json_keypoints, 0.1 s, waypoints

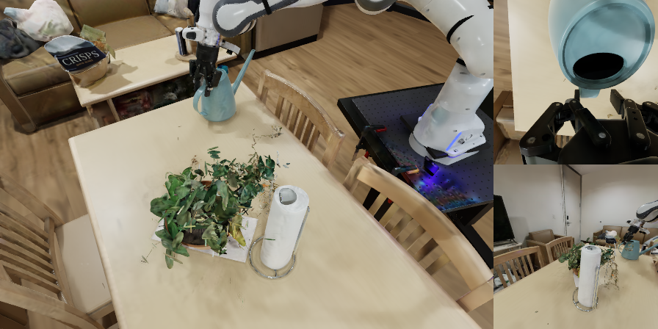R 737 -347 148, 27 24 -93, -58 81 4, 52. Camera 783 587 816, -14 -63 -76, -97 22 -1
{"arm": {"points": [703.9, -376.1, 259.6, 758.0, -376.6, 146.6, 715.8, -317.9, 149.2]}}

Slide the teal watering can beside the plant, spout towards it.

{"arm": {"points": [708.5, -380.0, 253.6, 765.8, -383.1, 142.1, 723.0, -324.4, 142.2]}}
